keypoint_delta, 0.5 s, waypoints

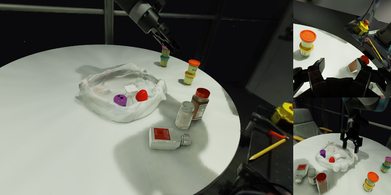R 127 195 613, 79 57 -24, 3 -42 -90, 64. Camera 383, 7 57 82, 99 -12 0

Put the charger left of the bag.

R463478406348580512466585556
